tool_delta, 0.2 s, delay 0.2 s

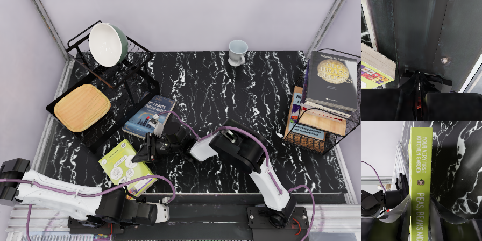R -175 922 372, -96 29 1, 28 92 28, 24. L -178 939 177, 17 98 14, 9 13 -99, 0. Camera 975, -1 86 50, 100 1 0

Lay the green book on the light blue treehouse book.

R502482484501499498476 L501499494501499498500
